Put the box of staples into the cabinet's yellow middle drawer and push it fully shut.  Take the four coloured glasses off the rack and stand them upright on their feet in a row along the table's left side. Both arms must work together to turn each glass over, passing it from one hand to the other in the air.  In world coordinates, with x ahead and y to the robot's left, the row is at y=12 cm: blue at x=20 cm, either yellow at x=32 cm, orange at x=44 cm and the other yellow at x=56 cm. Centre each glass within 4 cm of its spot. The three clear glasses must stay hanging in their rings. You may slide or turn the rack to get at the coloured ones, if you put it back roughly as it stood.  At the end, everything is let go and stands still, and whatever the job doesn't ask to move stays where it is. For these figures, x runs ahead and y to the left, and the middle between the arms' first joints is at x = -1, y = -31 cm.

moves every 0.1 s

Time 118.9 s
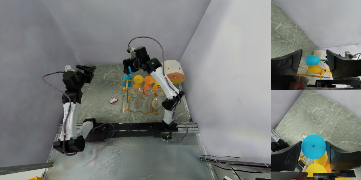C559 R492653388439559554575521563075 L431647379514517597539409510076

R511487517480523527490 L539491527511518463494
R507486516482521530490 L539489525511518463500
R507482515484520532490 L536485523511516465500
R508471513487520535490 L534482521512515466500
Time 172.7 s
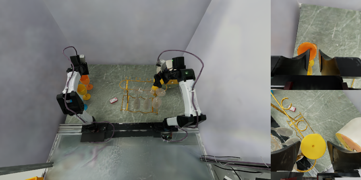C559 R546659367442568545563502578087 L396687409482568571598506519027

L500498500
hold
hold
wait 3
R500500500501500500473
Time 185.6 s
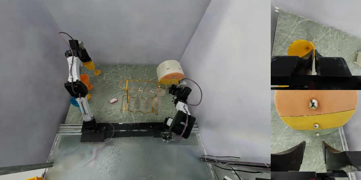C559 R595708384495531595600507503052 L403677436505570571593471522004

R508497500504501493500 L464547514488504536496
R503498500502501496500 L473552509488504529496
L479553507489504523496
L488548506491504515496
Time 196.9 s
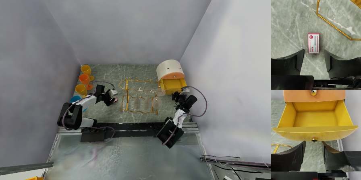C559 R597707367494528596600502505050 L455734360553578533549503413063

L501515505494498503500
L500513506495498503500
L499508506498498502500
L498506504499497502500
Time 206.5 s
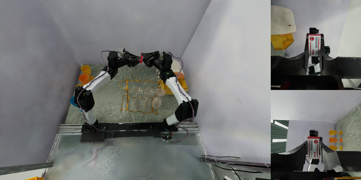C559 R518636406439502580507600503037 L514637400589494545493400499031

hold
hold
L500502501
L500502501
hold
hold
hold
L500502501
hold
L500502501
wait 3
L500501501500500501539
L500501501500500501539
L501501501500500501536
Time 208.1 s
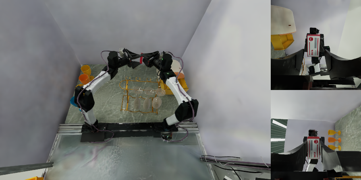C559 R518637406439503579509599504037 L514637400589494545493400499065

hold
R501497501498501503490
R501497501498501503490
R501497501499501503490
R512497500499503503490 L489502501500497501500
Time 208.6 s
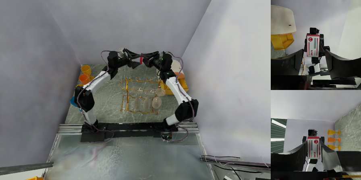C559 R518637406439503579510599504037 L514637400589494545494400499069

R524497499500506502490 L479503501499495501500
R535508496501507494490 L463505496499493501507
R542519492502508487490 L449506489498490501507
R542534489502506477490 L439505482499488501511
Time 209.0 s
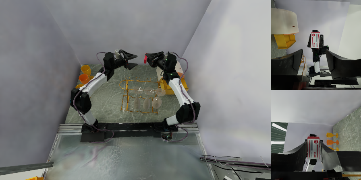C559 R528637406445504584514599504037 L504639399586496550495400501076

R540547488501505470490 L436502476500488500507
R540556488500503464490 L444503477500489500508
R541560487499503461490 L452507482500490500500
R544558484499502459490 L467511489498493501500
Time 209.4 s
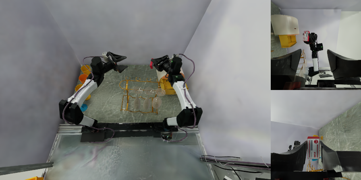C559 R541649403454518587542591504037 L487635391580494560494400498084

R547555481499501459490 L477516494497495501500
R551552477499500458490 L487517498496497501500
R554550475498500458490 L493517499496498501500
R556550472496499458490 L497515500497499501500
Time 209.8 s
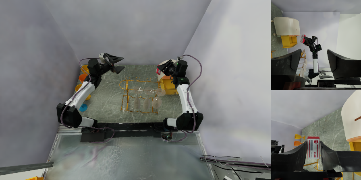C559 R557659398466532589572570503037 L483636390578494562494400498084

R558550470494498458490 L497513500497499501500
R562552468492497458490 L498513500497500501500
R564554467490496459490 L498513500497500501500
R563557471488494461490 L498511500
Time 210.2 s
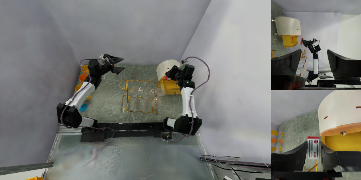C559 R573668391479543588590543500037 L483638390578495562494400499084

R560558475487493463490 L498506500
R550555482487492468490 L499502499
R542553489487491473490
R530546494489493480490
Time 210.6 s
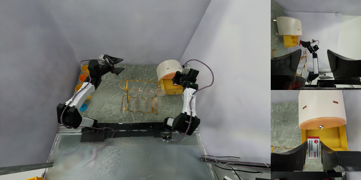C559 R591681386492556583599511502037 L482640390578496563495400501084

R523539496490494485490
R513528496493496491490
R508519497495497494490
R504516497496498497490
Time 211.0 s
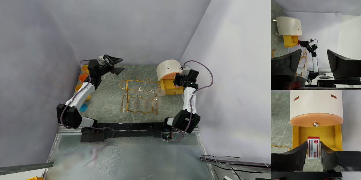C559 R595685386494559580600503505037 L482640390578496563495400501084

R503515497496499498490
R503515497496500499490
R503515497496500499490
R502514497496500499490
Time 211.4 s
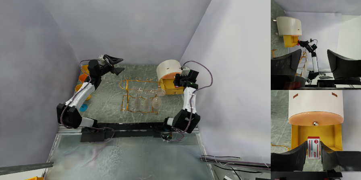C559 R596687385495561579600501506037 L482640390578496563495400501084

R502511498
R501505499
hold
hold
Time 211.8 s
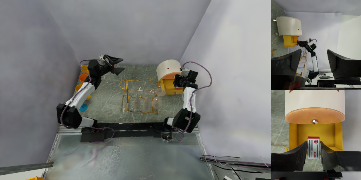C559 R596689385495563578600501506037 L482640390578496563495400501084

hold
R498507505
R497515510
R497524515
R498528520
R497527523
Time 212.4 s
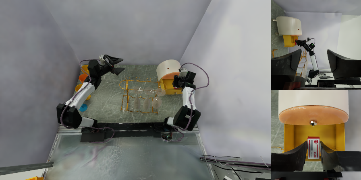C559 R597696388496563577600500506037 L482640390578496563495400501084

R497531521
R497522520
R498512520505500501490
R497506519506500501490
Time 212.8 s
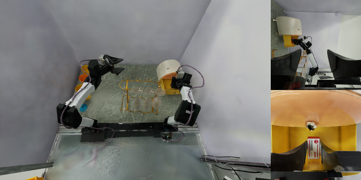C559 R597706392495565576600500506037 L482640390578496563495400501084

R497506517505500501490
R495508515504500501490
R494509515503500502490
R494509514503500502490
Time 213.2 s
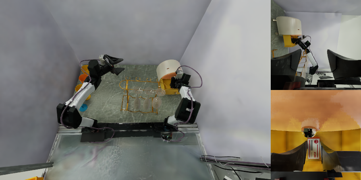C559 R597710394495564576600500507037 L482640390578496563495400501084

R495508513503501502490
R495503510503501501490
R495499508503501501490
R495497506502500502514
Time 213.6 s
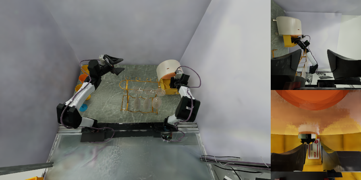C559 R597712396496563577600499506037 L482640390578496563495400501084

R495498505502500502512
R494499504501500502511
R494499504
R494499503
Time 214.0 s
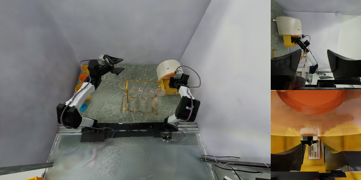C559 R596712397495563578600500507048 L482640390578496563495400501084

R496500502
R500491496
R503482490500501501500
R503468483
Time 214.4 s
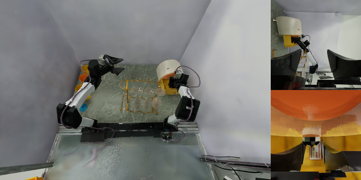C559 R595712396495564577600501506048 L482640390578496563495400501084

R504453476
R504441473503500500500
R504439470504499499500
R501453457504498500504
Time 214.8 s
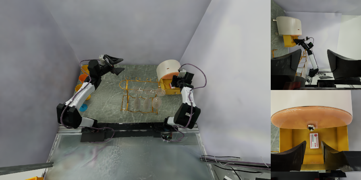C559 R597697390497561580600501503048 L482640390578496563495400501084

R500468445504497500500
R500479434505497501508
R498489429506496501505
R494511441507494501500
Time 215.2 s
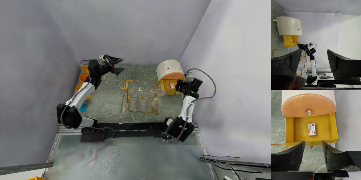C559 R601689372501553585600500499056 L482640390578496563495400501084

R490527456509493502500
R486542480509491502500
R487542500511491501500
R491520524512492498500
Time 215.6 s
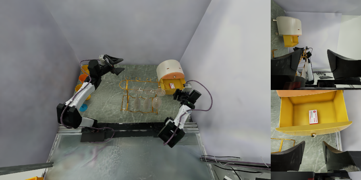C559 R598704363497550587600506501056 L482640390578496563495400501084

R495501540513494496500
R497487551512495495500
R502488552510499496500
R505489550508502497500
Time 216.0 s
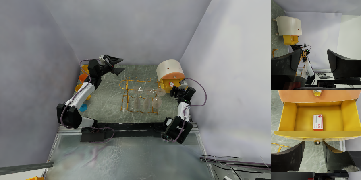C559 R594708376490545589599506509056 L482640390578496563495400501084

R507485551509503497500
R508477552511504496500
R508474552512504495500
R509474544511503495500
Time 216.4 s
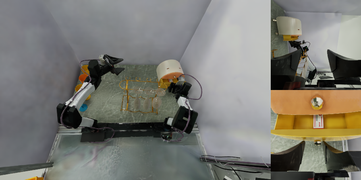C559 R593710388490544589599506508056 L482640390578496563495400501084

R509475536510503495500
R509475529509503496500
R507476526508502496500
R506478524507502496500
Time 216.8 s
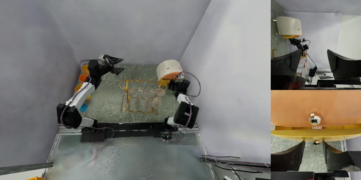C559 R594709395492542591600505507056 L482640390578496563495400501084

R506479524507501496500
R506479519506501497500
R506480514506501497500
R506480510506501497500
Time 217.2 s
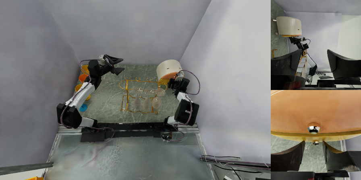C559 R594709398492541591600505507056 L482640390578496563495400501084

R505481509506501497500
R505482509505501497500
R504482508505501497500
R504483507505500497500
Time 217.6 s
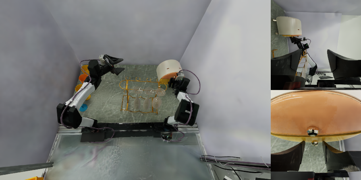C559 R595707399493539592600503506056 L482640390578496563495400501084

R502488505504500498500
R501493502
R500496501
R500496501
R500496501
R500496501
R500496501
R500496501
R500496501
R500496501
R500496501
R500497501
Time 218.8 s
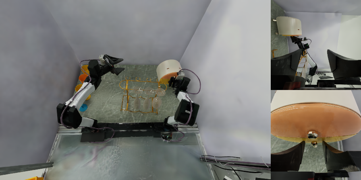C559 R595705400494537593600502506056 L482640390578496563495400501084

R500497501
hold
hold
R502496492
R504494484
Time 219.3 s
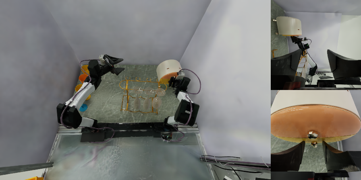C559 R595703400494536593600501506056 L482640390578496563495400501084

R504489470500500500513
R503494457497500501513
R502502446492500503519
R499514440487499505511
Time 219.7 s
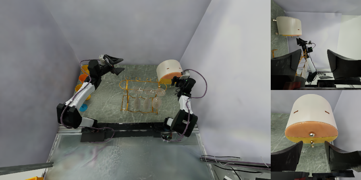C559 R598686392498523597600494504074 L482640390578496563495400501084

R496525444484498507514
R494531449483497509507
R492537461482497510507
R491539469483497510500
